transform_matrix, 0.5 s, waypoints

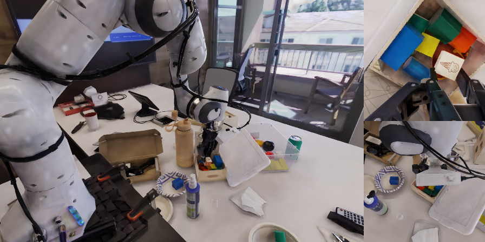R 563 -30 84, -8 9 -99, -100 0 8, 32. Camera -17 -483 632, 62 65 -43, 71 -70 -3
matrix: -0.009 -0.997 -0.076 0.563 -0.996 0.002 0.090 -0.030 -0.090 0.076 -0.993 0.084; gripper: 0.032

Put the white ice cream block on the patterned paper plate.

matrix: 0.128 -0.988 -0.088 0.479 -0.991 -0.130 0.020 -0.019 -0.031 0.084 -0.996 0.125; gripper: 0.020
